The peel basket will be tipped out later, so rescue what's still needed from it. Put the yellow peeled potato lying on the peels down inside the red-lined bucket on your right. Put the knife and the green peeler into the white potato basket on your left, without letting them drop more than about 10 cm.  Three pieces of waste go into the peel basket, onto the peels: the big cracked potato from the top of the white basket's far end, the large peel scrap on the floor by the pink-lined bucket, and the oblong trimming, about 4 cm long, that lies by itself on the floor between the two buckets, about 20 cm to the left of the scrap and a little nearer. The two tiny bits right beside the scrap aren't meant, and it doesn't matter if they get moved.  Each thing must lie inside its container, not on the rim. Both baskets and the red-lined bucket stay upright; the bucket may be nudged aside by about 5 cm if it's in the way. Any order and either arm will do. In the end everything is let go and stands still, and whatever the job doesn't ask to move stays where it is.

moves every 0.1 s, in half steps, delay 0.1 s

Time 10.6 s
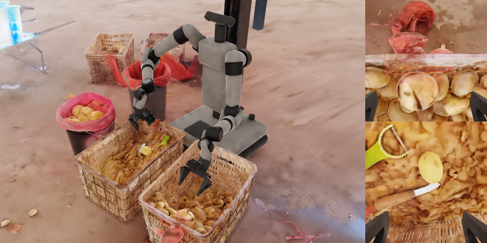C534 R445752603511599501425509434071e455682686 L503742480449563441421494561089e561715585

L500494497
L500496497
hold
R500514500e500514500 L499512499e499514499
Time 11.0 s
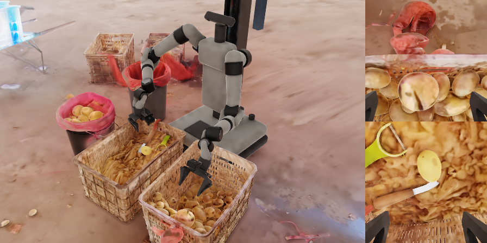C534 R445752603510599501425508435071e454683686 L503741479450563440421495561089e560716585

R501528499e500528500 L499528499e500528500
R501540501e500540500 L500542500e500540500
R503546500e500544500 L501548501e501544501
R503546500e500546500 L503550503e501546501
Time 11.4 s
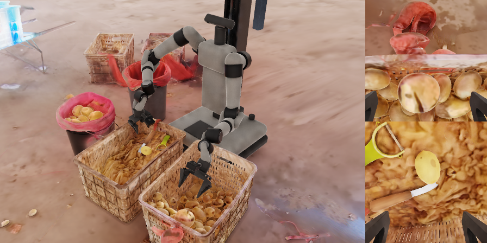C534 R444757603510600501425508434071e454687685 L503745479450562440421495561089e560720585

R501548501e500546500 L503550503e501546501
R503548500e500546500 L501552501e501546501
R504548501e500546500 L501552501e500546500
R504548501e500546500 L501550501e501546501
